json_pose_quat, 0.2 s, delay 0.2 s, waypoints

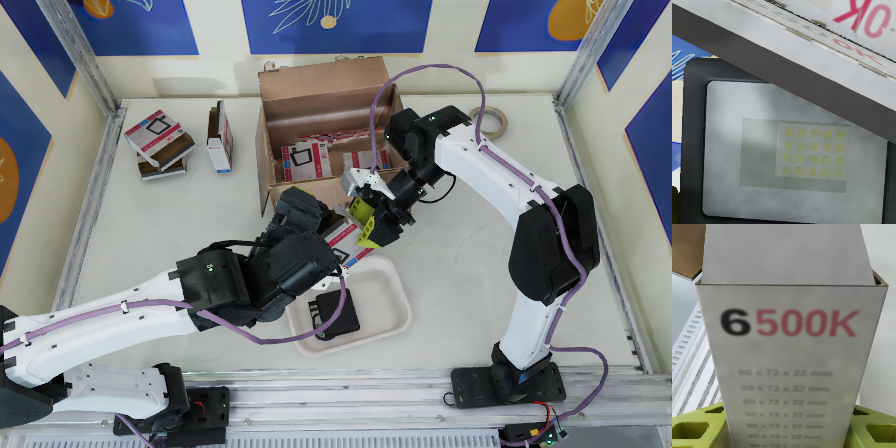R 232 -44 211, -39 73 -56, 92 26 -30, 37. L 214 73 294, 88 -12 -47, -36 49 -80, 91. Camera -175 18 942, 51 -3 -86, -7 -100 -1
{"right": {"position": [0.232, -0.044, 0.211], "rotation": [0.438, -0.585, -0.664, -0.162], "gripper": 0.037}, "left": {"position": [0.214, 0.073, 0.294], "rotation": [0.417, -0.405, 0.754, -0.305], "gripper": 0.091}}

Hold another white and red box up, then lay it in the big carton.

{"right": {"position": [0.232, -0.046, 0.211], "rotation": [0.436, -0.583, -0.665, -0.167], "gripper": 0.026}, "left": {"position": [0.210, 0.071, 0.269], "rotation": [0.422, -0.371, 0.788, -0.250], "gripper": 0.071}}
